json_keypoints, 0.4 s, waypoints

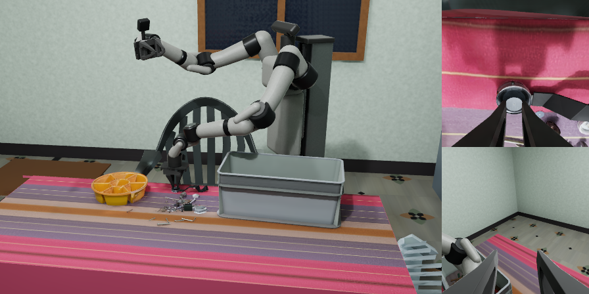R 529 43 560, -25 97 3, 96 25 -10, 37. L 486 54 25, 0 0 -100, -89 46 0, 15. Camera 922 1757 829, -33 -88 -34, -94 35 0
{"right": {"points": [559.0, -72.9, 556.8, 501.6, 36.1, 562.9, 556.5, 50.4, 557.2]}, "left": {"points": [486.1, 54.5, 145.3, 470.9, 62.1, 25.2, 501.7, 46.0, 25.3]}}

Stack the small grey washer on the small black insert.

{"right": {"points": [560.2, -73.5, 556.2, 501.8, 35.1, 562.9, 558.0, 50.0, 556.8]}, "left": {"points": [485.4, 54.2, 145.2, 464.4, 65.6, 25.0, 508.4, 42.5, 25.4]}}
